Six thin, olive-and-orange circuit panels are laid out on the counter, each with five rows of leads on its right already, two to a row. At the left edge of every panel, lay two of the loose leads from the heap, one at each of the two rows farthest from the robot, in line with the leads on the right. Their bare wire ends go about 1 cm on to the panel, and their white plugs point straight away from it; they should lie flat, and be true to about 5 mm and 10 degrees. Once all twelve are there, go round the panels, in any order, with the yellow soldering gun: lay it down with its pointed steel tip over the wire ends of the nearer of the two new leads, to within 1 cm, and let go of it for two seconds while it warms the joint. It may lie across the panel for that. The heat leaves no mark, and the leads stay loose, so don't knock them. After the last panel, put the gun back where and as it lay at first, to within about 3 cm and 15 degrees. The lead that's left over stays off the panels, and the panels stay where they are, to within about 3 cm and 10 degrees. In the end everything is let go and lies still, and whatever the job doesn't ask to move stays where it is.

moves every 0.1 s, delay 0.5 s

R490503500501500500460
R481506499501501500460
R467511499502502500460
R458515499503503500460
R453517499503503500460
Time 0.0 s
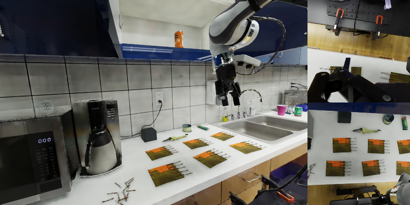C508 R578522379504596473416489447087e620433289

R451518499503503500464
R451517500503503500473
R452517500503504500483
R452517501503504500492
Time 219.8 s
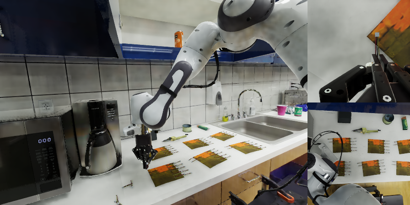C508 R485591390503600498588497453006e568452357

R523501536503520502494
R521501534503519502494
R521501535503520503494
R522501537503520503494
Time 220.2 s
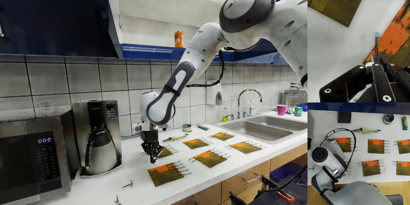C508 R493591400502600498579497438006e572451359

R521501536502519502494
R522501538502519502494
R521501540503520502494
R519502539503519501494
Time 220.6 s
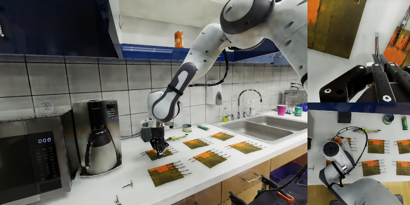C508 R502591410502600498566497425006e575451360

R510502529503534501494
R501503519503549501494
R494503511503561501494
R490503508503566500494
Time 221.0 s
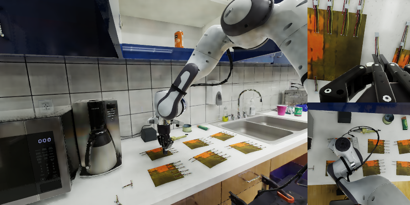C508 R511591420501600497551497414006e578451362

R490501507503568500494
R492500509504568500494
R494500510504569499494
R495501510504569499494
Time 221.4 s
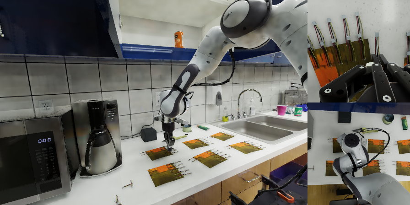C508 R517591426500600497518497402006e578451362

R495501510504569499494
R495501510503569499494
R495501510503570499494
R496501510503570499494
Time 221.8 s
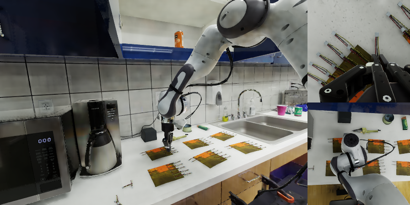C508 R515592426500600497451497413006e574451360

R496501510503570498494
R496501510503569498494
R506502521503555498494
R516503531503540498494
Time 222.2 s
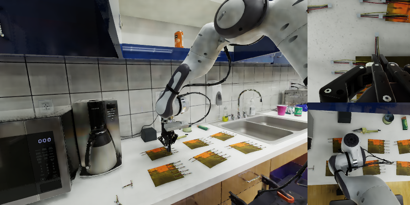C508 R515591426500600497406499466006e570451356

R522505538502528498494
R526506544502523498494
R526507546501521498494
R523507543501519498494
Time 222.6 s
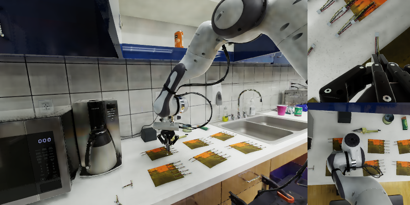C508 R514591426499600497404499527006e567451354

R523507544501519498494
R524508544501520497494
R522508542500518497494
R523508544500519497494
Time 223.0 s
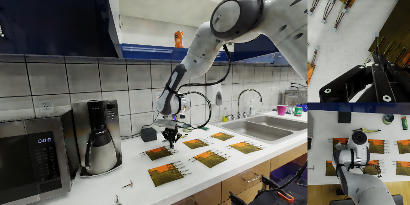C508 R522590434498600499421499561006e567451354

R524508545500519498494
R522508544500518498494
R523510543500518498494
R520512540500517497494
